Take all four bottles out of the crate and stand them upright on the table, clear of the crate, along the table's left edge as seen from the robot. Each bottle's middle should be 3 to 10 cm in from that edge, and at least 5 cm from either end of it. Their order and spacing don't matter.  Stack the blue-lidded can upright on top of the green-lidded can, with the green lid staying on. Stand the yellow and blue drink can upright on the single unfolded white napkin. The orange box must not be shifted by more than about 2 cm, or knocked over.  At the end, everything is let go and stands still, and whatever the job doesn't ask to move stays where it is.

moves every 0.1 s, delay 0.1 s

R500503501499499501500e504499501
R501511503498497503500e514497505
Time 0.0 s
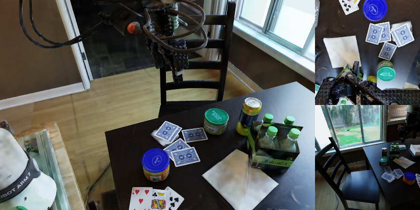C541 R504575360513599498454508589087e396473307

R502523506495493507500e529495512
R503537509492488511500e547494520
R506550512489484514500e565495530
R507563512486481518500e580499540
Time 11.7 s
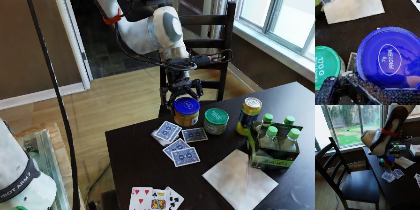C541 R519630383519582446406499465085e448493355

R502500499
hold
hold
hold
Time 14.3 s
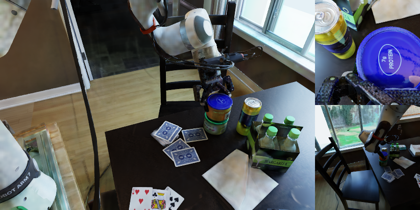C541 R550635393523581446407503465085e461512363

R499509499500501504490
R499510499500501504490
R499508500501501504490
R499506500501501504490
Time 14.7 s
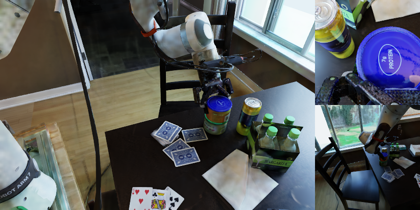C541 R550637393523581446407503464085e462514364

R499505500501501504490
R499505500501501504514
R499505500501501504500
R499505500501501504500
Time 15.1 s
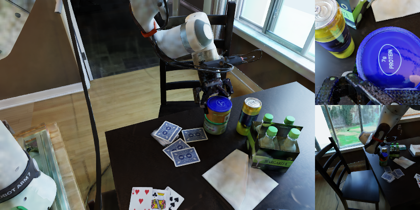C541 R550637393523581446407502464086e462514364

R499505500501501503500
R498503499
R498501500
R497500501
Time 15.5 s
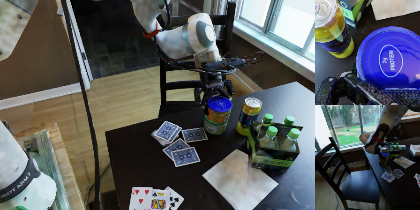C541 R550639392521582446406501465087e463515364

R497499501
R498499500
hold
hold
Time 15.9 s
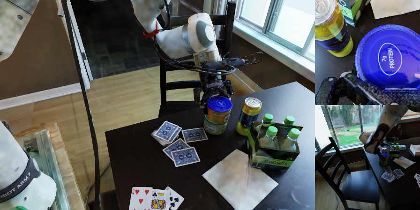C541 R550639393520582446406500465087e463515364

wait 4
R496498502499501501500
R494497503
R493496507
R493496509499501501500
R492494510498502501500
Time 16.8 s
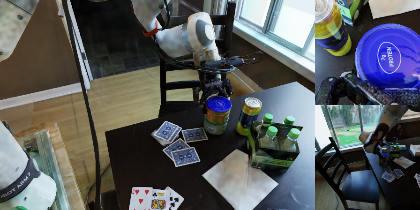C541 R548638394519582446406499466087e463515364

R491493510497502501500
R489487513497502501500
R488482517497501500500
R493471526501499499500
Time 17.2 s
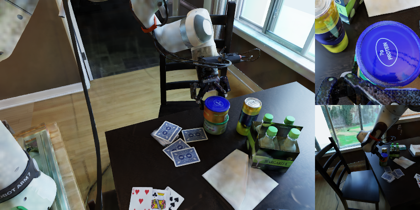C541 R546635396516581444405497468087e462515365

R499462533505498498500
R510454519510495501500
R519450501514493504500
R529459485517493507500
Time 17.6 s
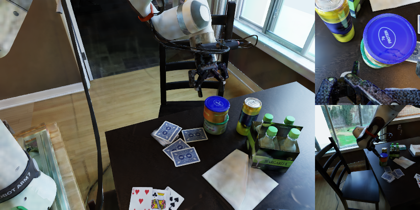C541 R545628404518583447406498466087e460513365

R535471476520492509500
R527485478517494507500
R527494480517493507500
R526498484518493507500
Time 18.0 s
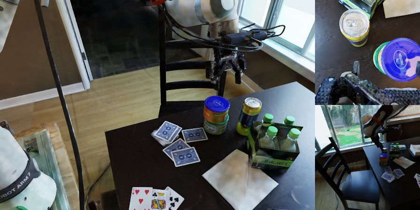C541 R558615398513593465409497459087e463505354

R521500490515493506500
R523500489515494505500
R523500491514494505500
R523501494513494504500
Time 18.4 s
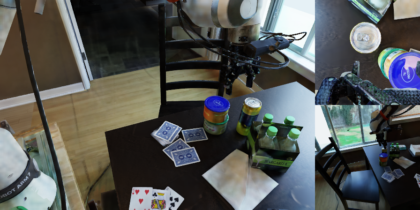C541 R565615393506598480412496454087e468505346

R523502495511495503500
R518504500508497501500
R516508502507497501500
R514511504506497501500
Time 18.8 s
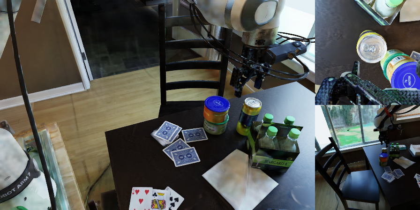C541 R570614389502599490413497450087e471505341

R514512504506497501500
R514512503506498501500
R514512502506498501500
R514511501506498500500
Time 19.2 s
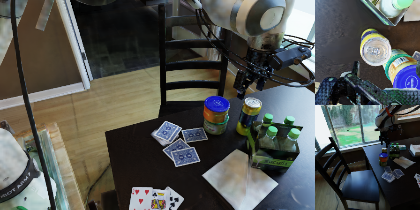C541 R572616389500600495415497448087e473507339

R514510501505498500500
R512508503504499500500
R510507504503499499500
R507506505
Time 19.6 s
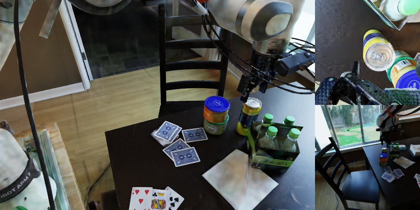C541 R574617388498600498415498447087e475509338

R506505505
R505505505
R506505504
R505505503
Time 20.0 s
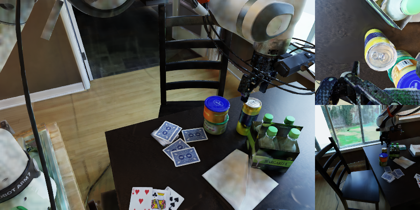C541 R574618388498600499416498446087e475510338

R504504502
R503502501
hold
hold
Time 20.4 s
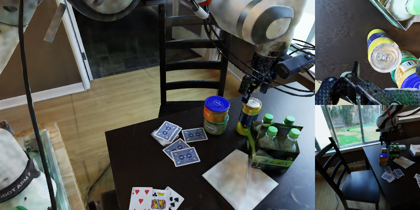C541 R576619389499600500416499446087e476511338

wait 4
R501503498
R504506497500500499500
R505511497
R505515497
R504519498
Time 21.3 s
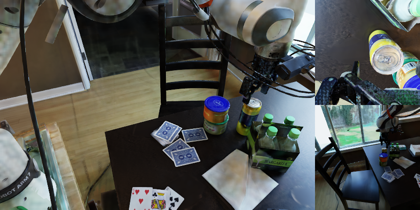C541 R576620389500600500416500446087e477512338

R503521499
R502521499
R501520499
R501517498
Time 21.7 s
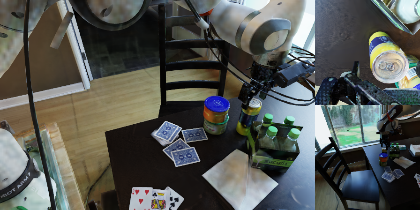C541 R577626389500600501416500446087e478514338

R500515497
R499510497499500500500
R499507497
R499503497
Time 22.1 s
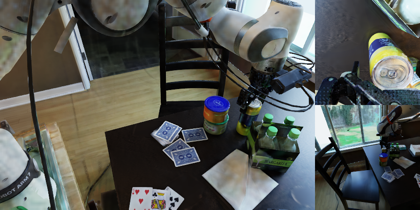C541 R576630388499600501416500446087e479516339

R500502498
R500501498
R500501498
R500501498499500500460
R500501498499500500460
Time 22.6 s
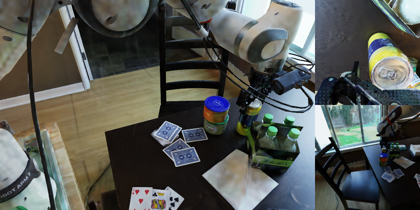C541 R576631388499600501416500446086e479516339

R500501498499500500460
R500501498499500500460
R500501498499500500460
R500501499499500500460
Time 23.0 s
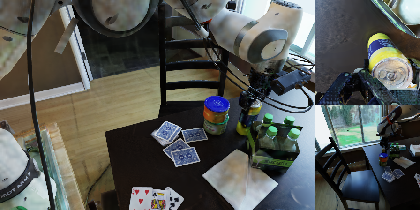C541 R576631388499600501416500446059e479516339

R500501499499500500460
R500501499499500500460
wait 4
R497494497499500501490
R494488496498501503490
R495478495499501502490
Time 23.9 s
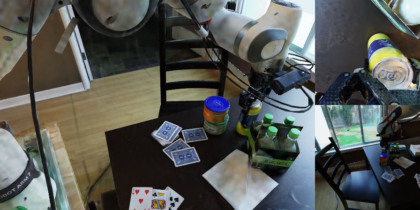C541 R576631388499600500416499446059e479516339

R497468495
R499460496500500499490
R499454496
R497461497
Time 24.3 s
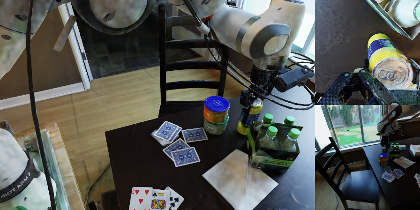C541 R576627387498600499416498446058e478515338

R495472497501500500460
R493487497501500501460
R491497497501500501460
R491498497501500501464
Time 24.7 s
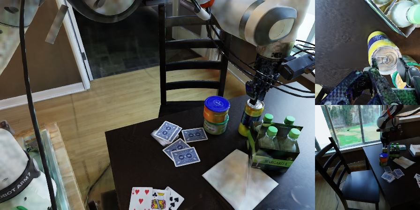C541 R577619387500600499416499446030e476511338

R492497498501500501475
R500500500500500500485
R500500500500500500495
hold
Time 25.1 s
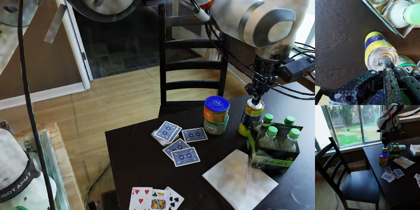C541 R576620386499600498416498446000e476511338

hold
R500500501500500500540
R500500501500500500540
R500500501500500500540
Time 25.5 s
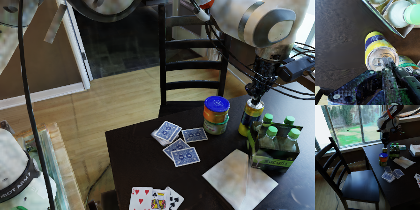C541 R576620386499600498416498446008e476511338

R500500501500500500540
R500500501500500500540
R500500501500500500540
R500500501500500500540
